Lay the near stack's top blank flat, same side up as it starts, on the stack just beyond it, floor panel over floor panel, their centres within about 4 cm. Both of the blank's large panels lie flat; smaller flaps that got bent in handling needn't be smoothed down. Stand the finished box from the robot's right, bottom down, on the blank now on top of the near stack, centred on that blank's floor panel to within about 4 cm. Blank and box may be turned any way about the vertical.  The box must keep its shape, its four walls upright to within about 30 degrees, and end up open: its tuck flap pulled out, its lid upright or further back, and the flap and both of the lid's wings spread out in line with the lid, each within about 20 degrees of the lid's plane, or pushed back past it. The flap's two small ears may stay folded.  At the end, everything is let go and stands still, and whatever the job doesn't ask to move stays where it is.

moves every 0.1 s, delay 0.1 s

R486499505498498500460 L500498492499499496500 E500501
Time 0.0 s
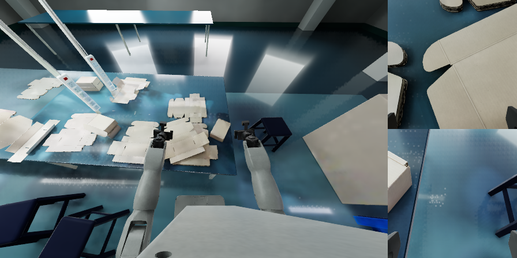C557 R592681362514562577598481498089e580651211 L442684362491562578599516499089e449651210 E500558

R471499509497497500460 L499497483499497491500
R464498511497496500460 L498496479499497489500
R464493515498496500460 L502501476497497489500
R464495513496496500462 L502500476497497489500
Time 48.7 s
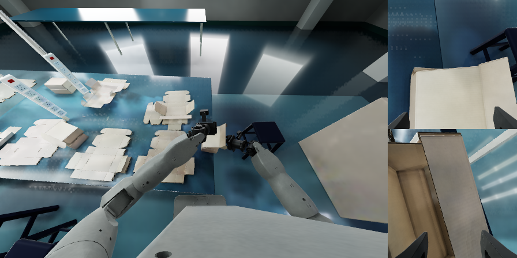C557 R544676337436559549545581463043e612640206 L521641344534568565594471481068e425642242 E500558

R502504502 L513496496501498503521e565522464
R501505501 L513495499502498503511e554514475
R502505500 L510495500e533506486
R503503500 L508494501501499500500
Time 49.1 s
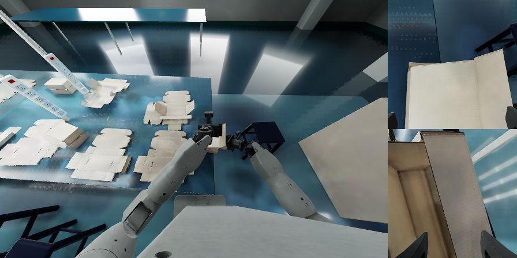C557 R543677337436558550545581463043e611641206 L526643341530569566595476481088e443649231 E500558

R504502500 L503493505502498502500
R504502500 L503493506503498503500
R503501500 L509493502502499501500
R502500500 L506494501
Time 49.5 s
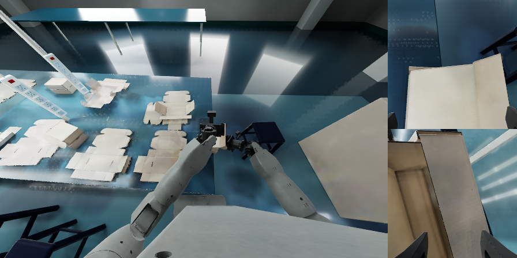C557 R544678337436559550546581463043e611641206 L528642341528569567596480481088e449650229 E500558

L498494504
L497493505
L496493505
L497493505
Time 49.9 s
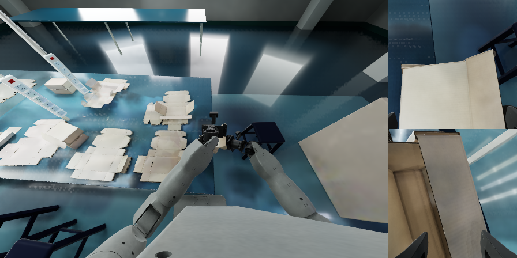C557 R544678337436559550546581463043e611641206 L528642342527569567596480482088e451650229 E500558

L498494503
L499495502
L500497501
L500497501
L500498500
L500498500
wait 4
L500498500
hold
hold
hold
R494503506 L510510501
R489507512500499500500 L519522501
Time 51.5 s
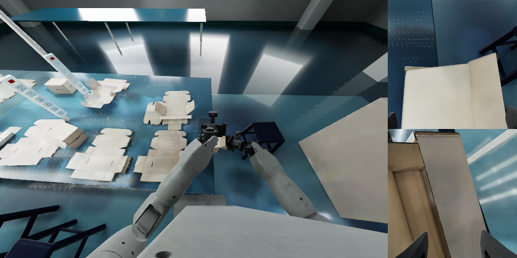C557 R544679338437560550547580463043e610641207 L528642343526568569596480483088e452650229 E500558

R485506514 L522527500
R487503510 L522526500e514500495
R491503505 L522526502e518500494
R494505501 L523525500
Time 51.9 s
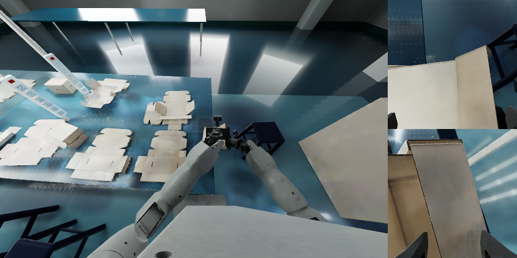C557 R540682342437559549547580464043e607643211 L537652344526567569597481483088e454650228 E500558

R494507500 L515524497
R495508500 L505522498
R497504500 L493517501e500500491
L486516502e497500490
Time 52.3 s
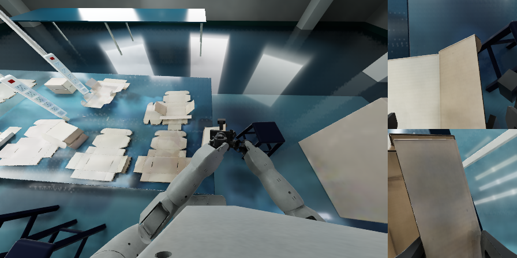C557 R539685342436560549547580463043e606643211 L541659344528567569596479482088e457651227 E500558

R499497500 L482507500499499501493
R498497500 L481496500499499501493
L482488501499500501478
L485485502499500501482
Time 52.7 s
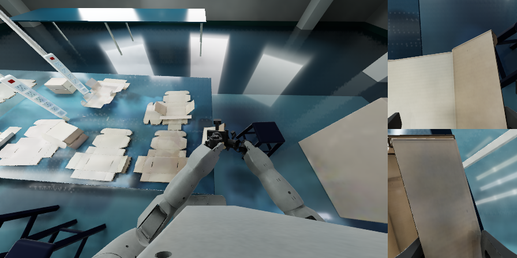C557 R538685342436559549547581464043e606643211 L535658344528567568596478482072e455651225 E500558

L487484501500500501474
L485483502500499501483
L483483502499499502474e501499499
L482485502499499502483
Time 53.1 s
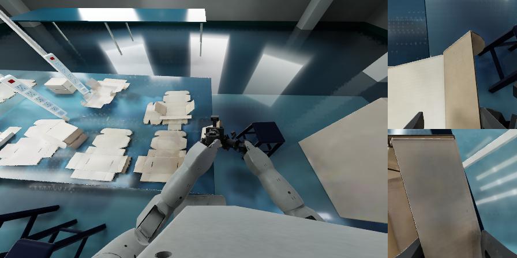C557 R538685342436559549547581464043e605643211 L531652345528568568596479482040e454651225 E500558

L483487501500500501474
L485488500500500500483
L484490501499500500482
L483492502499500501491
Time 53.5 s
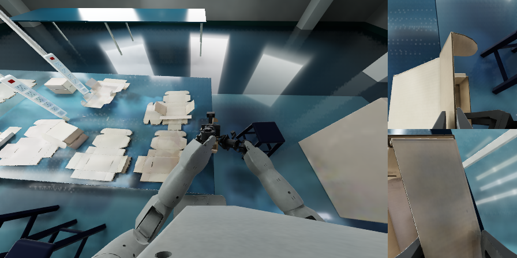C557 R538685342436559549547581464043e605643211 L525646346526568569596480483007e454651226 E500558

L488495500499500497495
L492497500499501493500
L488498500497501487500e477498497
L483498500496501482497e469497496
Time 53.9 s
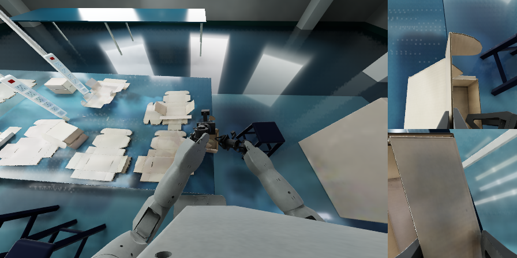C557 R539685342437560549547580463043e605643211 L519643348529567569595474485003e450651225 E500558

L480500501496502479497
L479502500496501480497
L490504497497500489497e469494498
L494506497497501491497e463492501
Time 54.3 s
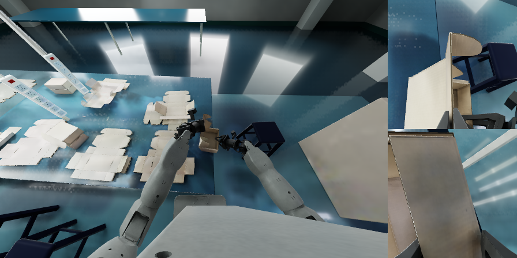C557 R539685342437560550547580463043e605643211 L509642350546559567585448487003e439650223 E500558

L492508497497503489497
L488509498496502488497
L494509496497501494497e475492499
L498509495497501495497e471490503
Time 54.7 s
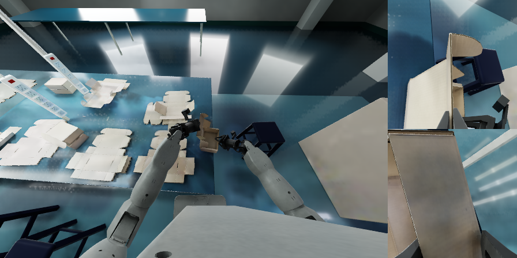C557 R539685342437560549547580463043e605643211 L506641351554553565577438487003e430648223 E500558

L495510496497502496497
L492511497497501496497
Re504497502 L495510496497501495498
Re504497502 L497510496496501494498e483493498
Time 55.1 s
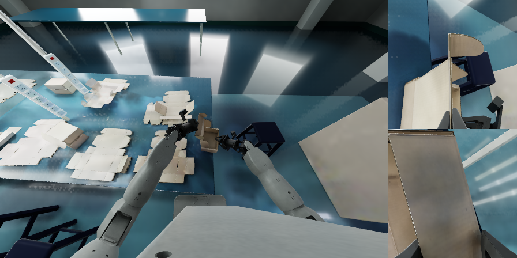C557 R539685342437559550547580463044e606643211 L503642351558549565572432487002e422646223 E500558

L496510496496501494498e480492499
L497508496497502497498
L500508496
L504506495
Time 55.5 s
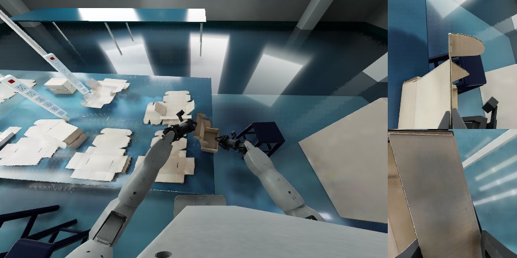C557 R539685342437560549547580463044e607643211 L501643352561547564568428488002e418644223 E500558

L504506495
L504506495
L504506495
L504505495
L503505496
L503505496
L503504496
L503504496
L503504496
L503504496
L503505496
L503504496
L503504496
L503504496
R509489493 L503504496
R518479487 L503503496
R518478488 L503503496
R515479491503500503500 L502502497e492495502
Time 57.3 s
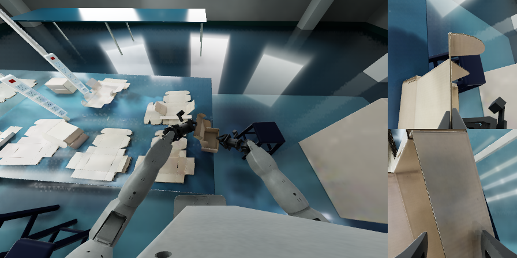C557 R541679341435558550545582465044e609642210 L501643351561547563568427488002e417644223 E500558

R509471495505500507500 L502501497e490494503
R504475496505500506500 L501499498
R498479507506500507460 L498498500
R495479518508500510460 L498497500
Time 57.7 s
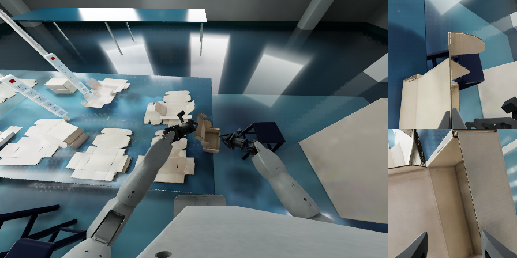C557 R542668339429546554536589472028e611641207 L502644350562547562567427488002e416644224 E500558

R486484522508501509473 L498497500
R475490522507501507493 L499498500
R470492521506501507500 L499497500
R470493520505501506500 L499497500e492495503
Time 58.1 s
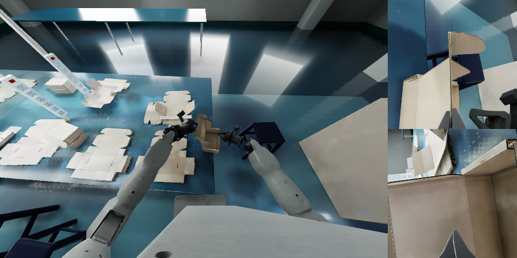C557 R536664346425533558526594480000e607643210 L502644350562548562567427489002e415643224 E500558

R472493521504501505500 L499497500e492495503
R480494516503501503500 L499497501
R480493517503501503500 L498498502
R475493519504501504500 L498498503
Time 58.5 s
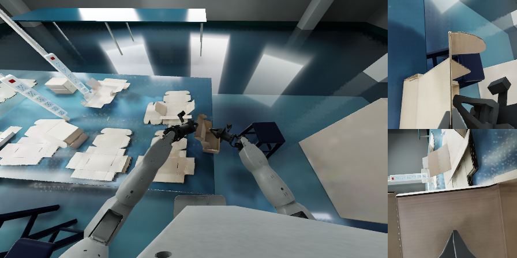C557 R523661353423523560517597485000e597646217 L502644350563548561567427488002e414643225 E500558

R481496516503501503500 L498498502
R493494523 L498497502
R507498532 L498498502
R512499530 L498498502
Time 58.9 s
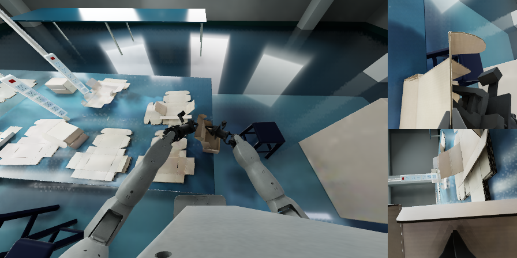C557 R517661359422519560514598487000e591647222 L502644350563548561567427488002e414643225 E500558

R506496526 L499498502
R500499524 L499497501
R492503522 L500497501
R487505518 L499498501
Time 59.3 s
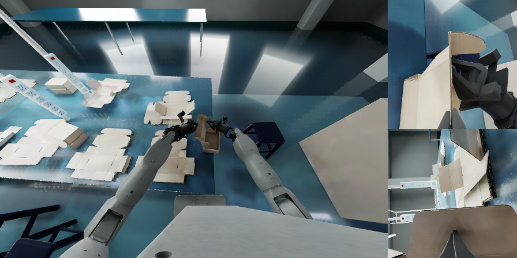C557 R520661370423519561514598488000e590646231 L502644350562548562567427489002e414643225 E500558

R485502513 L500498501
R486502509 L500498501
R490502505 L500497501e496496502
R494502502 L500498500e495496502
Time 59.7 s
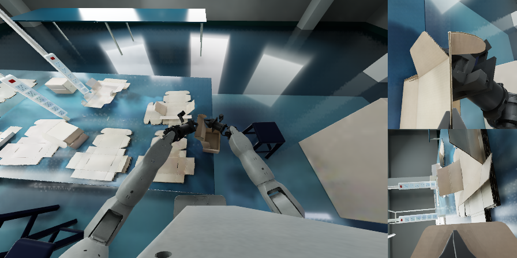C557 R514663374423519561514598488000e586646236 L502644350562548562567427489002e414643225 E500558

R506498490 L499498500
R518495479 L500498500
R519493478 L500498500
R518502471 L500498500
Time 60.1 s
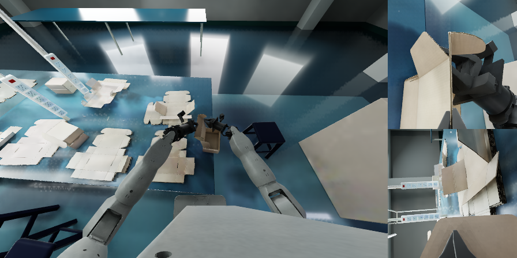C557 R516659371423517561514598489000e587646233 L502644350562548562568427489002e413642225 E500558

R513502466e519500468 L500498500
R509499460 L500498500
R508502472
R503504473
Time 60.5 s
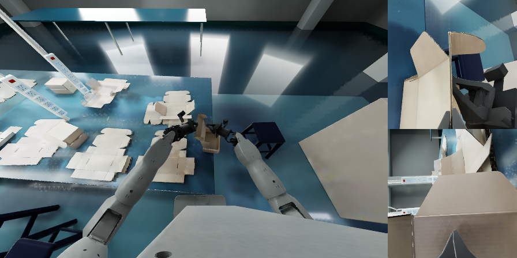C557 R519659356422518560514598489000e594647220 L502644350562548562568427489002e413642225 E500558

R500502469
R497498463
R499502474
R498506474
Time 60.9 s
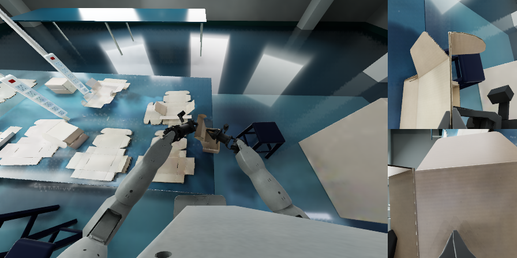C557 R517659345422518560513598488000e596647210 L502644350562548562568427489002e413642225 E500558

R495505470
R491501465e496499467
R493503474e494499475
R496505472
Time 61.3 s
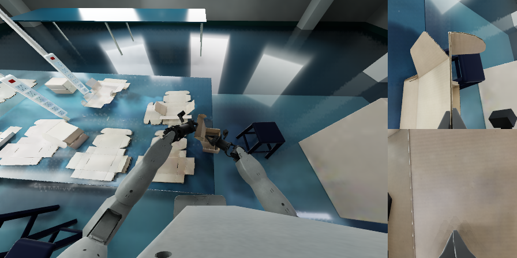C557 R514659334422518561514598489000e596646200 L502644350562548562568427489002e413642225 E500558

R497503468
R497500469
R494504471
R491505474
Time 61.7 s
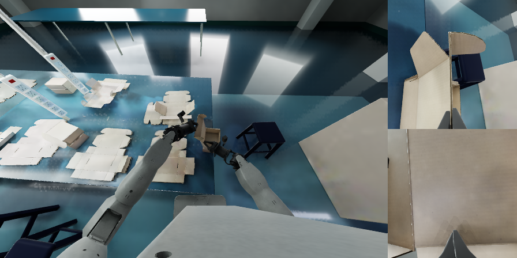C557 R512659325423518561514598489000e596646192 L502644350562548562568427489002e413642225 E500558

R487505481
R483504486
R484505494
R486504499e483503498
